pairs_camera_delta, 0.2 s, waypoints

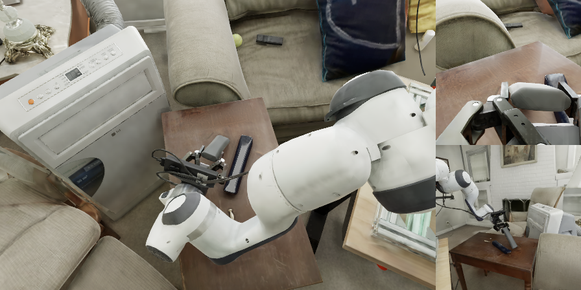R -17 22 856, 32 -64 70, 94 30 -15, 54. Camera 890, 0 -45 -89

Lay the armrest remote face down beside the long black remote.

position x=-10 y=+39 z=+25 rotation rx=-5.4 ry=-1.9 rz=+0.8 grip=-41
